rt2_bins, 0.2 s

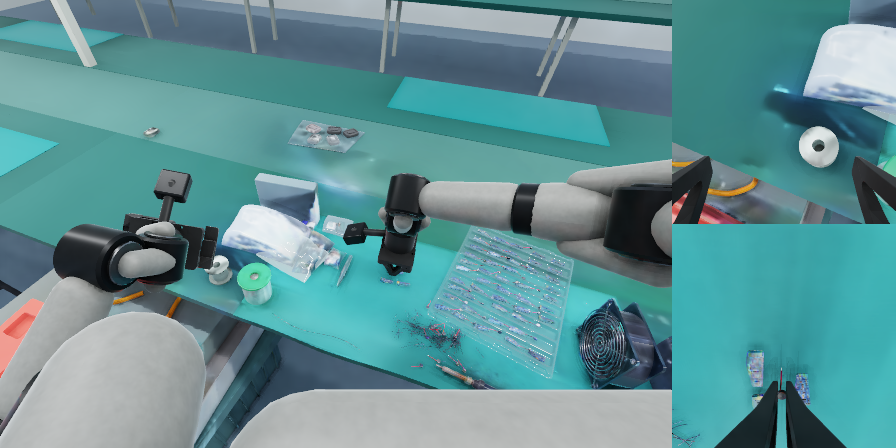R 492 -62 21, 0 0 -100, 96 -29 0, 5. L 454 330 166, 73 14 -66, -2 -97 -23, 89. Base. Camera 64 63 599, 70 0 -71, 0 -100 0

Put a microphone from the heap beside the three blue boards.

0 127 125 128 127 127 129 250 128 128 128 128 128 128 3 128 128 128
